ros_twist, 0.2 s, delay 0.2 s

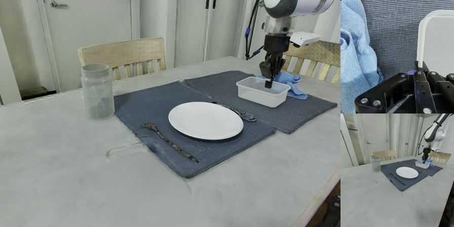R 520 -229 51, -7 0 -100, -1 100 0, 3. Camera 180 517 321, 66 -58 -47, -64 -76 4

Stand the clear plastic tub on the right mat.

twist: {linear: {x: 0.004, y: 0.002, z: -0.002}, angular: {x: 0.02, y: -0.03, z: 0.02}}
gripper: {position: 0.000}
